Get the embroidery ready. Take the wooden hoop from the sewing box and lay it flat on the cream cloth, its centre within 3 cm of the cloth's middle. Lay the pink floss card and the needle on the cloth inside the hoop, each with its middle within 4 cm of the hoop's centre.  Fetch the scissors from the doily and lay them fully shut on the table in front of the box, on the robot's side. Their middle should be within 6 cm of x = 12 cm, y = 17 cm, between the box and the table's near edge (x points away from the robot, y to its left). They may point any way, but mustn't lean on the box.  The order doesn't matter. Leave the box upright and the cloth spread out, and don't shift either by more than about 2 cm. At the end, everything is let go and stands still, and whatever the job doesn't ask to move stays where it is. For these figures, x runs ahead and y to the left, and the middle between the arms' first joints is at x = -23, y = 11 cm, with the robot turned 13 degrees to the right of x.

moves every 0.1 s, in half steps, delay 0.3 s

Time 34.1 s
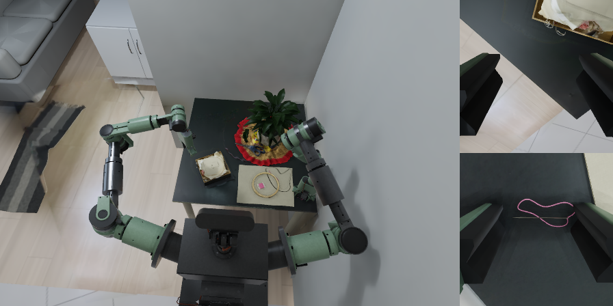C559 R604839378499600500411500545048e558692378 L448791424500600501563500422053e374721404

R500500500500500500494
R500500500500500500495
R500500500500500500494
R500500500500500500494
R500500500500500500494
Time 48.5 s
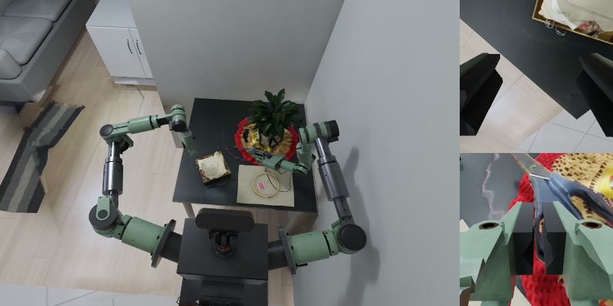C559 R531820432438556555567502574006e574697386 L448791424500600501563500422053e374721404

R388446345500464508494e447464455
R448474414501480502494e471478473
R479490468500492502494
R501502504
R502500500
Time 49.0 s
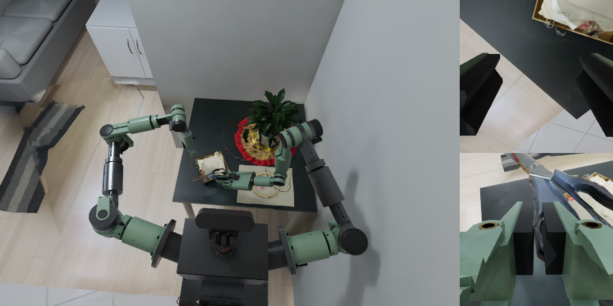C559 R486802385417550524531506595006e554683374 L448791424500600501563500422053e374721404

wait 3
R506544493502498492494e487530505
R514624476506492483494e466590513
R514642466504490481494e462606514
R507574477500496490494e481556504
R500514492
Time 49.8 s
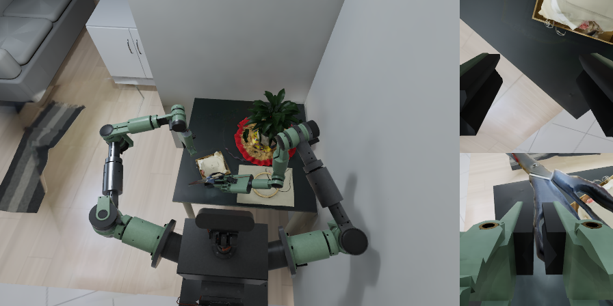C559 R485809382418552522527503596006e551686373 L448791424500600501563500422053e374721404

hold
hold
hold
R502512500
R502524500
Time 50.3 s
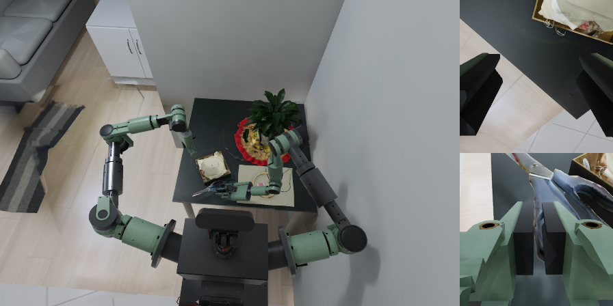C559 R487823379421558520525500597006e548698375 L448791424500600501563500422053e374721404

R500528500e537534533
R498528500e549536538
R501520502
R502520499
R500526498e526532520
R500528498e533536524
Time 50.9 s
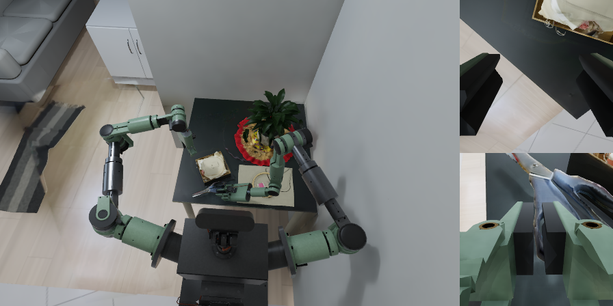C559 R487828379421558521525500597006e553704380 L448791424500600501563500422053e374721404

R501528502
R500520500
R500506498500500500514
R500500498500500500510e515506507
R500500500500500500509e515504507
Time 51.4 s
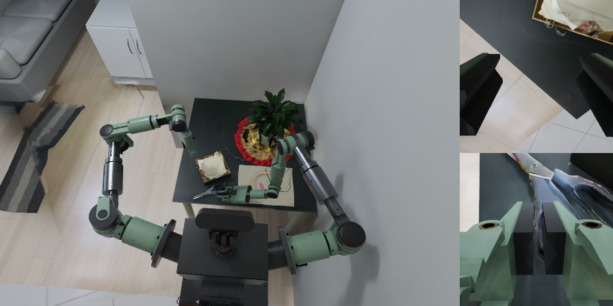C559 R487835379421558521525500597006e557711383 L448791424500600501563500422053e374721404

hold
hold
hold
R505490497
R511478496
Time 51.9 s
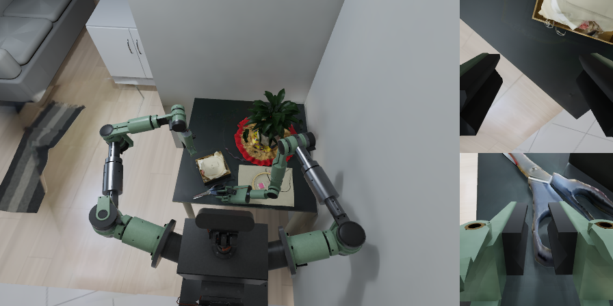C559 R486835380421557521525500597014e559712384 L448791424500600501563500422053e374721404

R513474499
R510478500e526484510
R506478499500500500540e528484511
R504472501500500502540
R504470501500500500540
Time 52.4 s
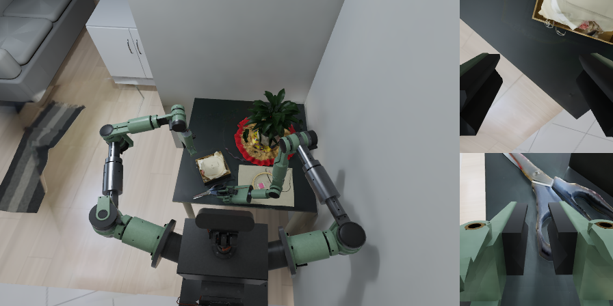C559 R488831379421557521525500597014e560708384 L448791424500600501563500422053e374721404

R504472501500500500525
R502472500502500500513
R502478500500500500505
R502490500
hold
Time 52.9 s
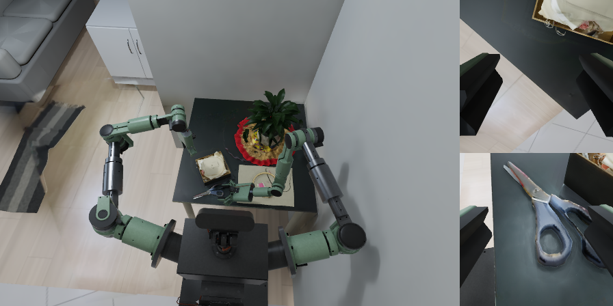C559 R489824378420557521525500597066e564703385 L448791424500600501563500422053e374721404

hold
hold
R500506510500504500500
R501514521500508500500
R503516521500510500500
R502514519500510500500
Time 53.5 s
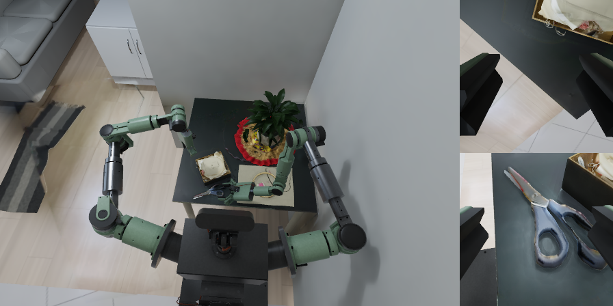C559 R490822379421557521525500597068e565700385 L448791424500600501563500422053e374721404

R502512517500508500500
R503510515500506500500
R501508513500504500500
R502508511500504500500
R502508511500506500500e511514507
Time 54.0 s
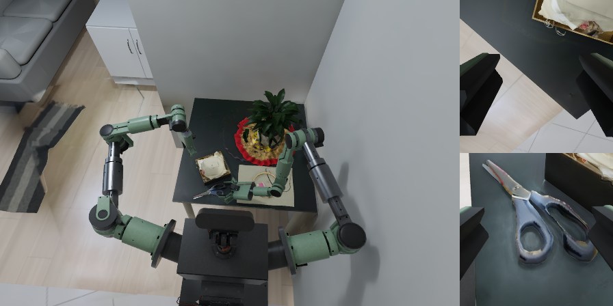C559 R491826384423558527533500594068e565704385 L448791424500600501563500422053e374721404

R502508511e511514507
R502508511500504500500
R502506509500504500500
R501506506500504500500
R501506506
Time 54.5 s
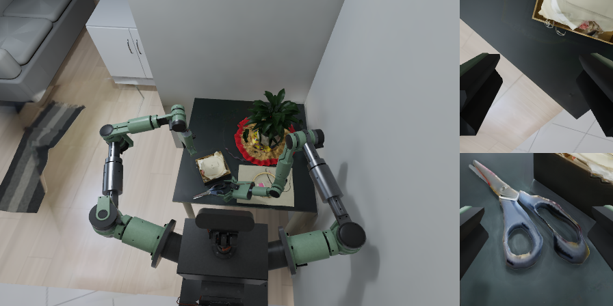C559 R491828386424557530537500593068e566706386 L448791424500600501563500422053e374721404

R501504506500504500500
R501504506
R501504506
R501504504500502500500
R501504504
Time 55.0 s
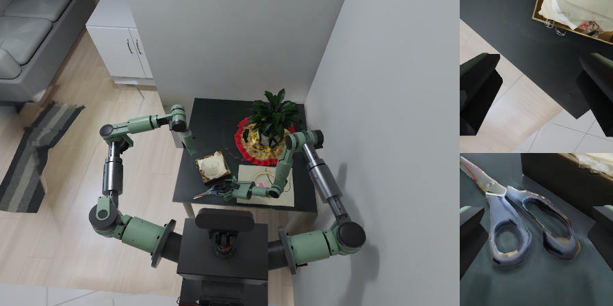C559 R491829389425558533540500592068e566708386 L448791424500600501563500422053e374721404

R501502504e511508505
R501502504500502500500e511508505
R501504504
R501504504
R501502504500502500500
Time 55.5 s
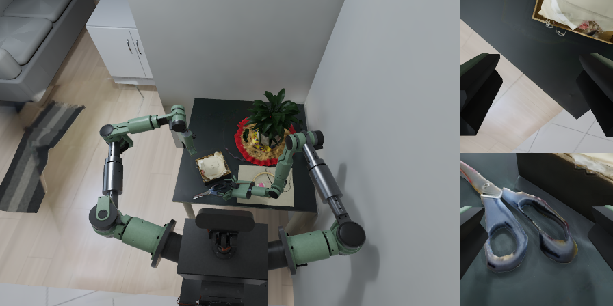C559 R491830390425557534541500591068e566709387 L448791424500600501563500422053e374721404

R501502504
R501502504500502500500
R500502502
R501504504500502500500
hold
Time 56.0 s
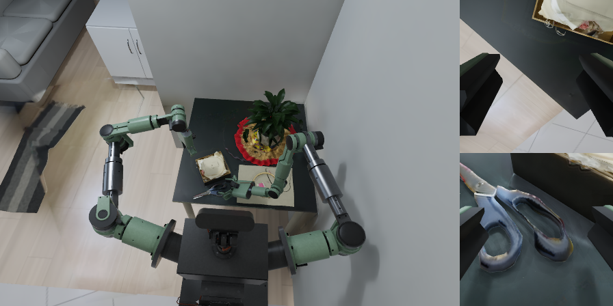C559 R491831391426557535543500590068e567710387 L448791424500600501563500422053e374721404

hold
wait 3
R498504500
R498508501
R498508501
R498506501
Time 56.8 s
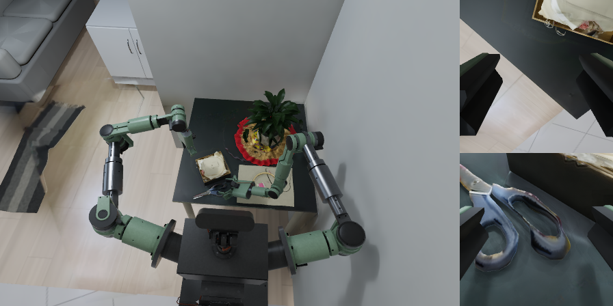C559 R492831391426557536544500590068e567711387 L448791424500600501563500422053e374721404

R498506500
R498506500
R498506500
R500504502
R500504502
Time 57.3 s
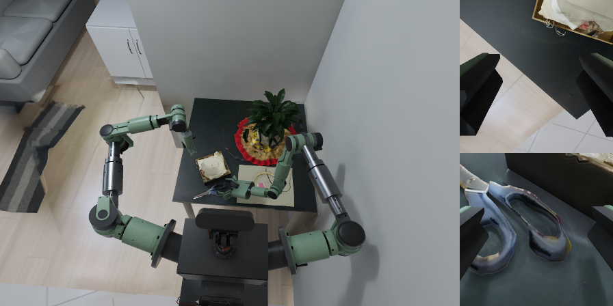C559 R491833392426557536544500590068e567712387 L448791424500600501563500422053e374721404

R498506500
R498506500
R498504500e511510505
R500504502e511508505
R501504502
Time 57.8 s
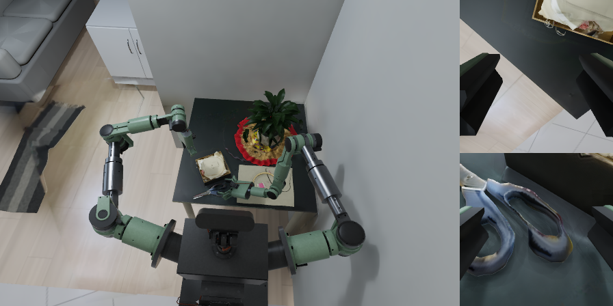C559 R491834392426557536544500590068e567714387 L448791424500600501563500422053e374721404

R498504500
R498504500
R500504502
R500504500500500500495
R500502500500500500495
